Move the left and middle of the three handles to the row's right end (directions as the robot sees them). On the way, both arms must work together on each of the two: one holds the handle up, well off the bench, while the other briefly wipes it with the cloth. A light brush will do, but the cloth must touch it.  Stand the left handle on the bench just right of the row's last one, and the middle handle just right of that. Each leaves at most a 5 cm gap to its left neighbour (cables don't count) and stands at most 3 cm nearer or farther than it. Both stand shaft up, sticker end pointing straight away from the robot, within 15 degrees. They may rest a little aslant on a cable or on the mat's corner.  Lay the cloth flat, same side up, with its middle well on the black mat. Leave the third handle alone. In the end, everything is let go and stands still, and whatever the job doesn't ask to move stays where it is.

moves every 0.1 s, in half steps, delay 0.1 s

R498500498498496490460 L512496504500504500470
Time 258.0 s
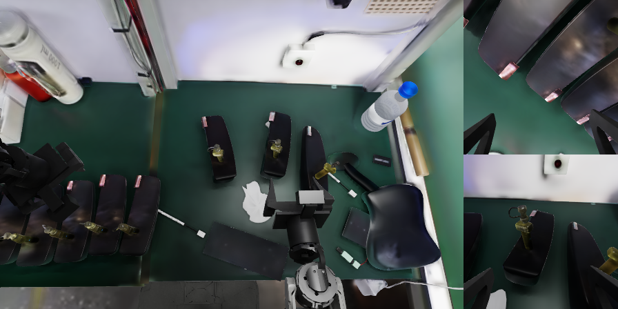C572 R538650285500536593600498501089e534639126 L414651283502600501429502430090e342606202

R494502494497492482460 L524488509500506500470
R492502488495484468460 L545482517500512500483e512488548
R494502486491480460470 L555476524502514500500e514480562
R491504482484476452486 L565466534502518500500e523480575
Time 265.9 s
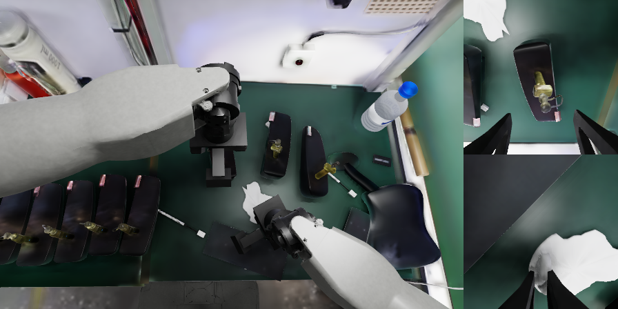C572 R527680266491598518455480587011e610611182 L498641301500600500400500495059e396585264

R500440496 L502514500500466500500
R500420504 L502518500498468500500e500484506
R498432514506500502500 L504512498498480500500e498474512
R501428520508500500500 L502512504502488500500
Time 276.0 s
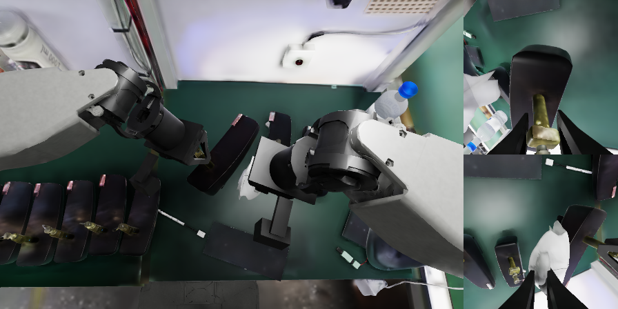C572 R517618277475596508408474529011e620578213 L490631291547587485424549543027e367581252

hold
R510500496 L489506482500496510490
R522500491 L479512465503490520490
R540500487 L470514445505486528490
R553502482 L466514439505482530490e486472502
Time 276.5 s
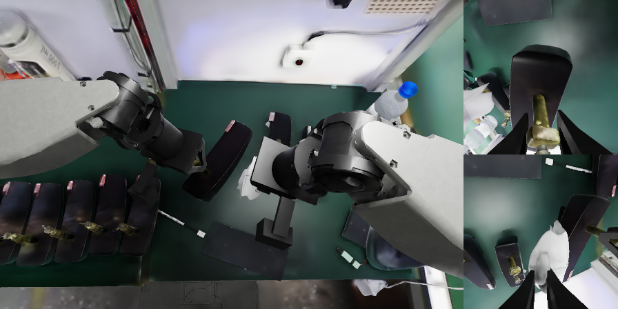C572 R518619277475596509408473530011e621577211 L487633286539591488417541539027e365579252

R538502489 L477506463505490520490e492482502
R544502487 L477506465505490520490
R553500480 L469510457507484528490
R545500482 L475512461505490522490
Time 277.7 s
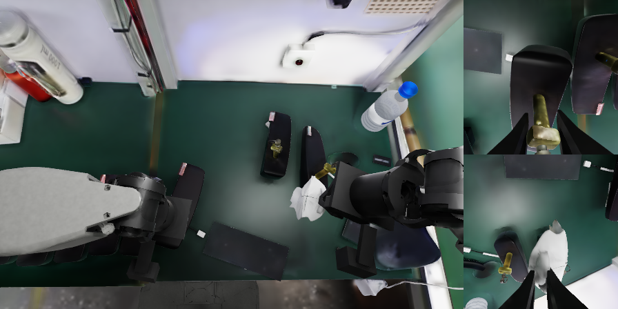C572 R545619268475597509408474530011e634557186 L473646263501600500401501517027e365583250

R520500491 L496544494
R518500493 L492542492
R516500493 L494532496
R514502496 L498520500
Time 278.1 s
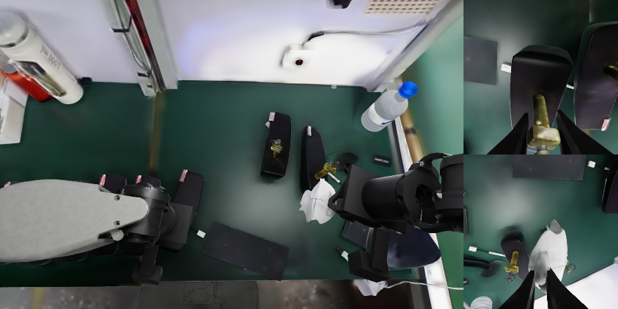C572 R547619267474596509409473530011e634554183 L472653262500600499401500517027e365588248

R512502496 L496518500e502526486
R512502496 L496518500e501528484
R512500496 L496524496
R514500496 L494526492
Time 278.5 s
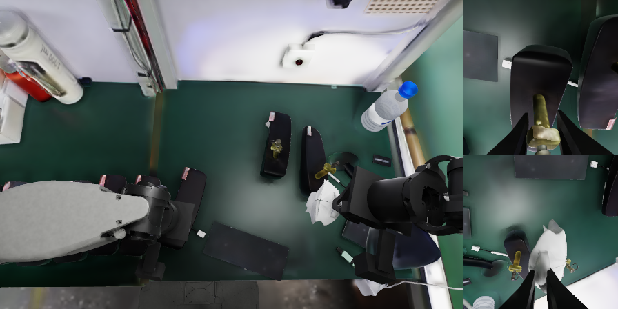C572 R549619266474596509409473530011e635552181 L473656262501600499401501517027e366591246

R514502496 L494522496
R510502496 L496512502
R506502498 L498508502
L498506502e502512492
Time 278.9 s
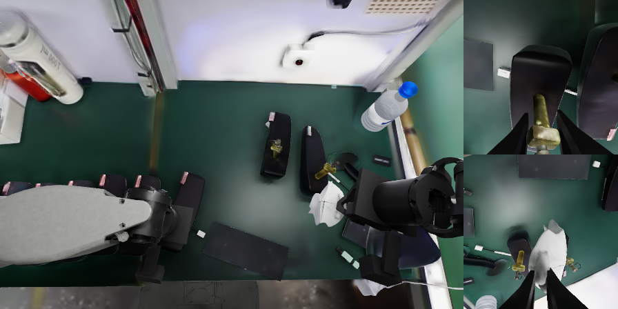C572 R551619266475596509409473530011e635551180 L472658261500600499401500517027e366592245

L498506502e502512492
L496508498
L496506494
L498504498
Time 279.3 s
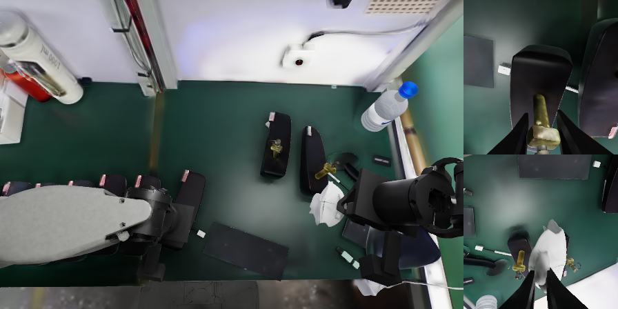C572 R551619266475596509408473530011e635551180 L473658262501600500401501517027e366593245

hold
hold
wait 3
L498500500500500500533
L498500500500500500533
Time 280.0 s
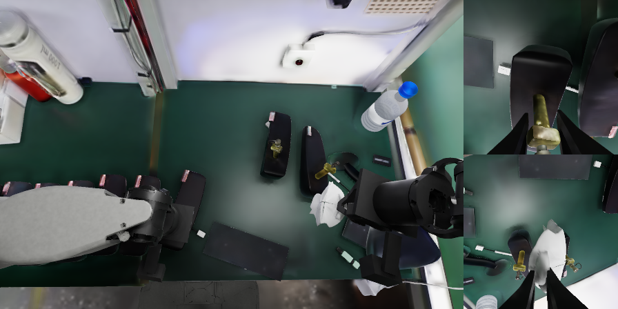C572 R551619265475596509408474530011e635551180 L473658262501600500401500517029e366593245

L500500498500500500529
L502500500500500500509
hold
hold
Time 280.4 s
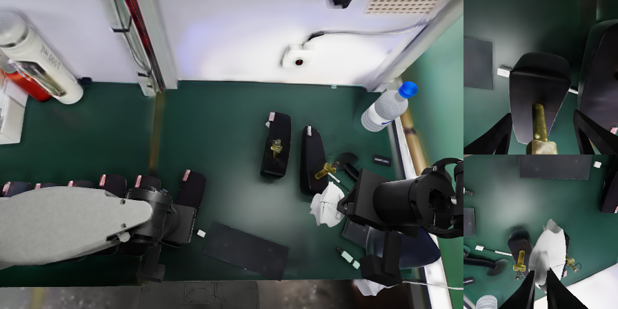C572 R551619265475596509408474530011e635551180 L472658262500600500402500517059e366593245

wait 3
L500476502
L500454502
L502420502
L502392510
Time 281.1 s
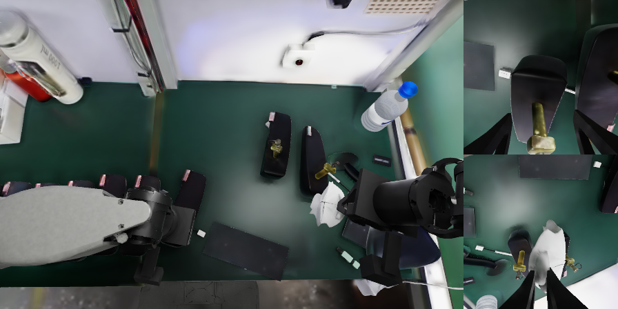C572 R551619265475596509408474530010e635551180 L472652261499600499402499518059e367591247

L533408535
L564436554e558444566
L594474567e591456575
L608490570e604466571
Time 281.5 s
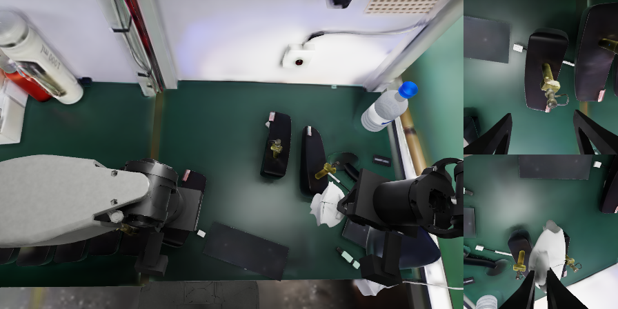C572 R551619265475596509408474530010e635551180 L478639267499600500402499517059e372585253

L615496582
L615500578
L614502572
L614504570e615482536
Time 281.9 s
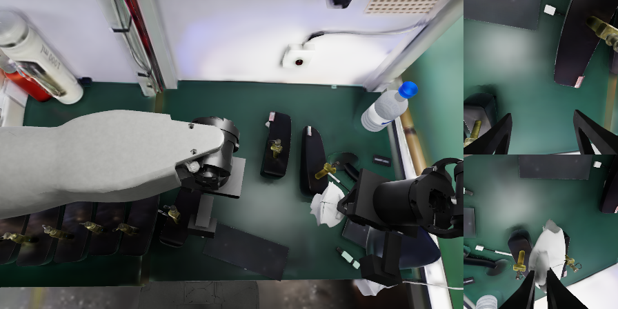C572 R551619265475596509408474530010e635551180 L500640283499600500401498517059e395581264

L612504570500504498500e617478532
L611496576
L604498569
L600502559
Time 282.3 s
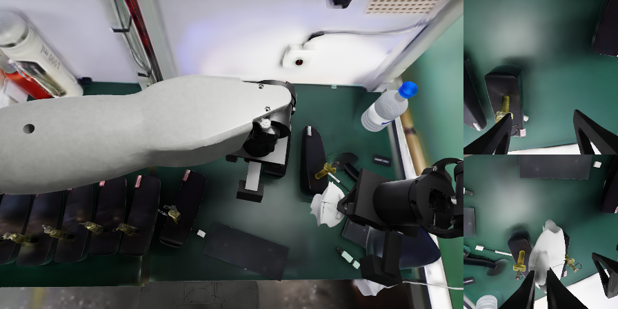C572 R551619265475596509408474530010e635551180 L520641298499600501402499518059e415579269

L577502541
L559500532
L529496517
L510496510
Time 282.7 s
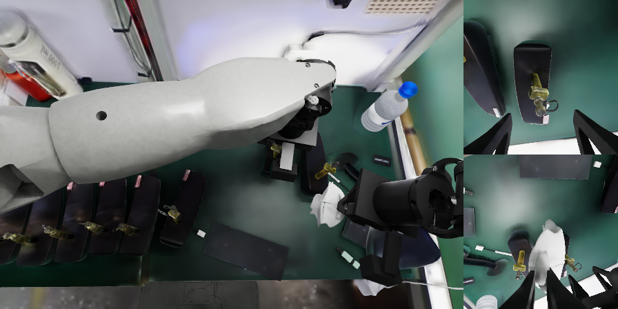C572 R551619265475596509408474530010e635551180 L532642304499600500402499519059e429578269

L500494504
L500496504
L500496502
L500496502
L500496502
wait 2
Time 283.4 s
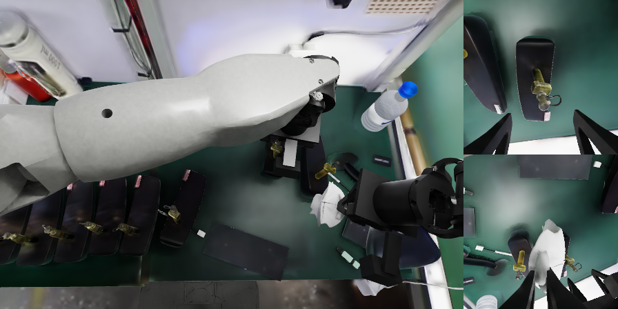C572 R551619265475596509408474530010e635551180 L532642305499600501402499518059e430578269

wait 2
L504522496500504500500
L506542492500508500500
L504554492
L502562490
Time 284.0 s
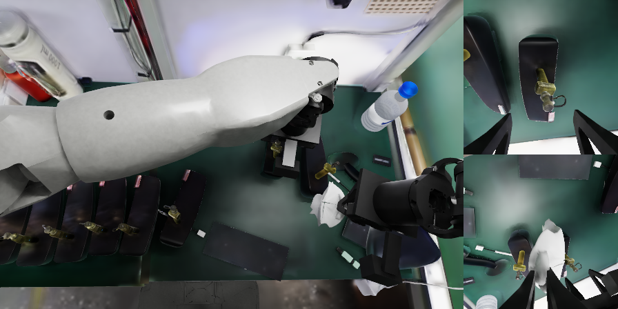C572 R551619265475596509408474530010e635551180 L533646305501600501402500522059e431580268

L502554492e509544482
L502540496e507542482
L502532492
L500528494
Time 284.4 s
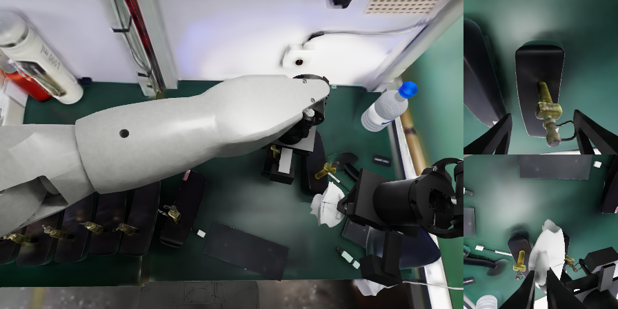C572 R551619265475596509408474530010e635551180 L533653304501600500402501522059e432585266

L500522498
L502520500
L502520496
L502522496e506526488
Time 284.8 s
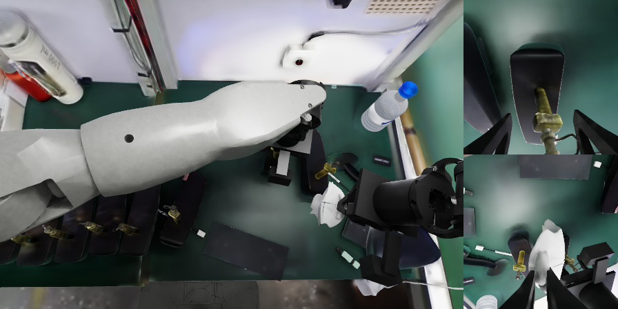C572 R551619265475596509408474530010e635551180 L533656304500600500402500521059e432588265

L502522496e506528486
L502520492498500500460
L500510492498500502460
L500504498500500502460
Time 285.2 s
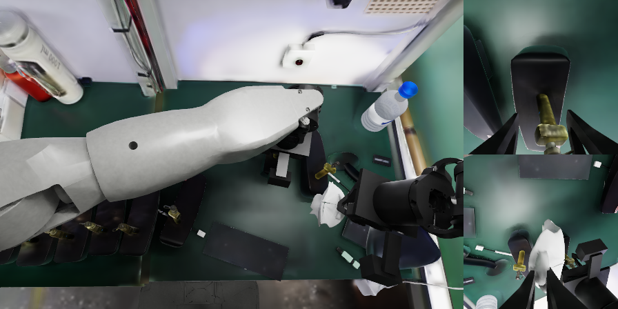C572 R551619265475596509408474530010e635551180 L533659304501600500402501522028e433590264

L500504498500500500473
L500504498500500500473
L500502498500500502473
hold
hold
